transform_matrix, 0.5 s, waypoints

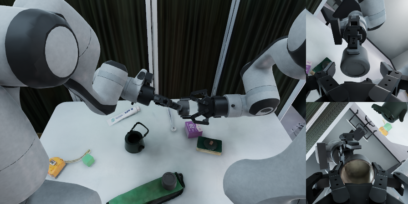R 396 -91 243, -4 100 -1, -71 -3 -71, 54. L 392 -69 250, -24 -93 -28, -71 -2 70, 85. Camera -152 0 781, 73 4 -68, 2 -100 -3
right matrix: 0.706 -0.707 -0.042 0.396 0.025 -0.034 0.999 -0.091 -0.708 -0.706 -0.007 0.243; gripper: 0.054
left matrix: 0.660 -0.712 -0.241 0.392 -0.366 -0.024 -0.930 -0.069 0.656 0.702 -0.276 0.250; gripper: 0.085

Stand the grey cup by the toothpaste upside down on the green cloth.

right matrix: 0.708 -0.705 -0.040 0.400 0.028 -0.028 0.999 -0.092 -0.705 -0.709 0.000 0.244; gripper: 0.014
left matrix: 0.662 -0.709 -0.243 0.399 -0.377 -0.034 -0.926 -0.084 0.648 0.704 -0.290 0.243
